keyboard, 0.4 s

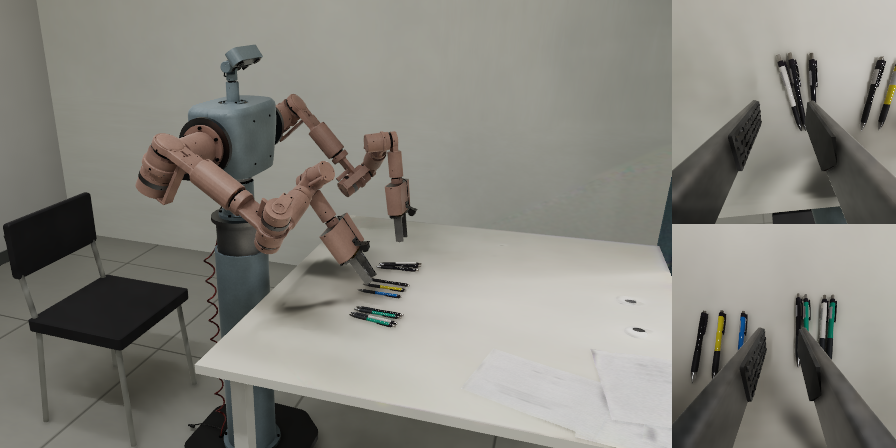R 95 752 1621, 56 82 -14, -34 7 -94, 29. L 221 752 1944, 11 99 -12, -35 -8 -93, 42. Camera 852, 0 34 94, 100 0 0

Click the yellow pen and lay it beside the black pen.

esc
